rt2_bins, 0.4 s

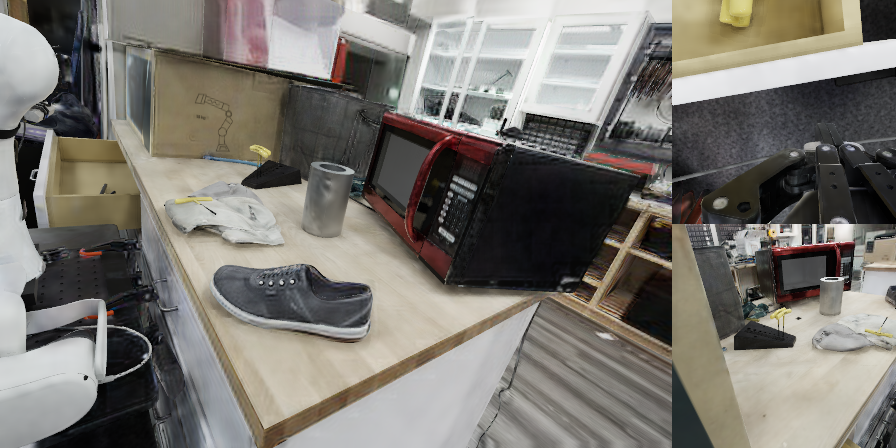R 2 405 -30, 10 0 -99, -19 -98 -2, 2. Camera 127 -662 311, 61 70 -37, 78 -59 19

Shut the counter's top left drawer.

0 149 124 100 127 122 128 249
